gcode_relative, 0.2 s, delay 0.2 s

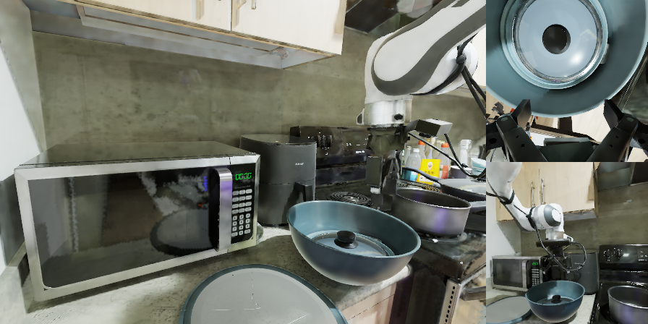R 484 -37 200, -8 -5 -100, 29 -96 3, 88. Camera 161 477 375, 89 -42 -19, -42 -90 3

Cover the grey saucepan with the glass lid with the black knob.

G91 G1 X7.7 Y5.7 Z-19.9
